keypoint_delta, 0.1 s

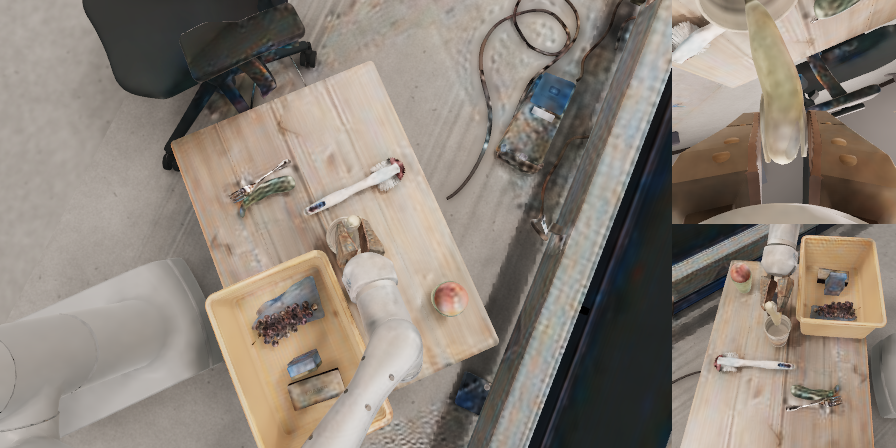R 38 867 99, -24 53 81, -95 -29 -9, 33. Camera 1085, 1 99 12, 100 -1 0

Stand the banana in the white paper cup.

R499546500468491496532510503
